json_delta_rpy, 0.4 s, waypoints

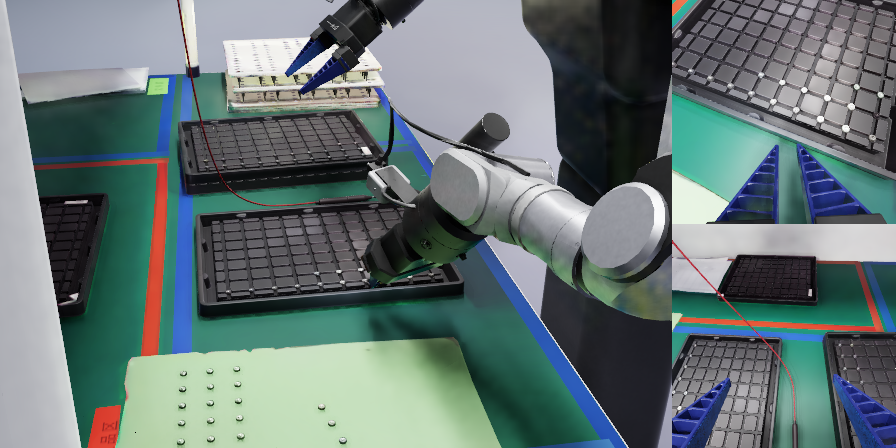R 328 -386 230, 81 11 -58, 12 -99 -2, 103. L 257 -55 47, 30 -64 -71, -91 -42 0, 20. Camera 467 914 616, -14 -89 -44, -99 15 0

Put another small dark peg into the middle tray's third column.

{"right": {"position": {"x": -0.1, "y": -0.1, "z": 0.0}}, "left": {"position": {"x": 70.1, "y": 141.0, "z": -5.8}, "rotation": {"roll": -0.3, "pitch": 0.0, "yaw": 25.8}, "grip": 0.20}}
